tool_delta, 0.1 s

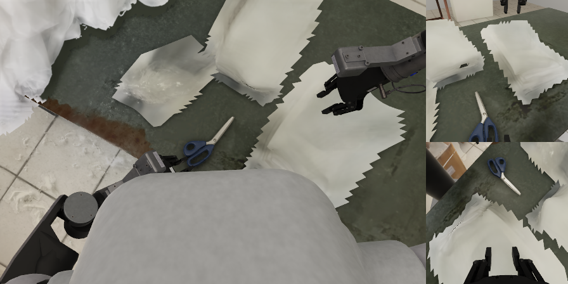R 242 702 235, -54 82 -18, -17 10 98, 30. L -63 801 112, 70 56 44, 53 0 -85, 18. Camera 905, 0 98 20, 100 0 0

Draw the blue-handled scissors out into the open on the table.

done
